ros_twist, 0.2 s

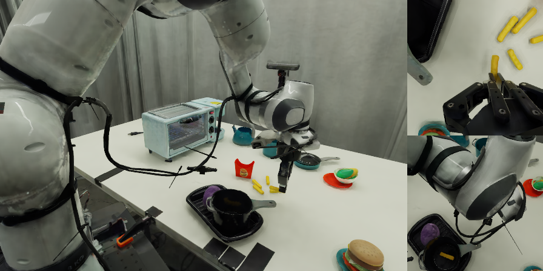R 619 -46 59, -3 0 -100, 92 39 -3, 11. Camera 26 -385 496, 57 73 -37, 79 -61 0

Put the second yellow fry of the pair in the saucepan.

twist: {linear: {x: -0.243, y: 0.030, z: 0.118}, angular: {x: 0.00, y: 0.01, z: 0.00}}
gripper: {position: 0.000}
